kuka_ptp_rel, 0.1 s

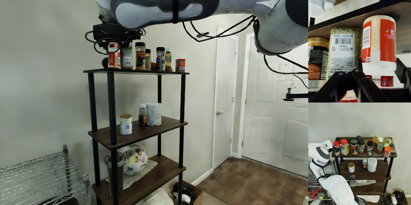R joints 9 23 30 -63 -62 109 70, 755 235 424, 73 -38 -57, 46 89 0, 52. Camera 122 549 308, 75 -65 -16, -65 -76 0

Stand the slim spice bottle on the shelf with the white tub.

PTP_REL {A1 0.44, A2 0.35, A3 0.06, A4 1.43, A5 -0.03, A6 -0.82, A7 -0.82}
GRIP(12.1)
